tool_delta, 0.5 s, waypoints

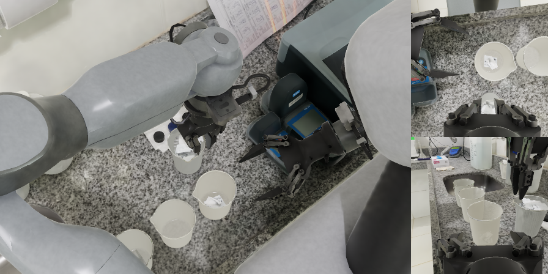R 87 931 420, -85 44 -28, -30 1 95, 89. L -5 886 465, -1 100 0, -86 -1 -52, 25. Camera 1016, 0 87 49, 100 0 0

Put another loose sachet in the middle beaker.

R500500500500500500501 L443486504501500526499
